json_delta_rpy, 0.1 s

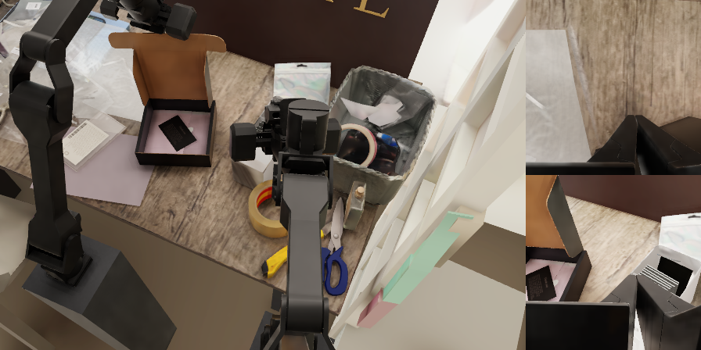R 337 -69 219, 72 53 -45, 53 -84 -14, 0. L 471 240 217, 39 0 -92, 1 -100 0, 0. Camera -137 -240 882, 47 19 -86, 38 -92 0

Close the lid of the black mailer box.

{"left": {"position": {"x": -5.9, "y": -2.9, "z": -2.6}, "rotation": {"roll": -0.1, "pitch": 1.5, "yaw": -0.4}}}
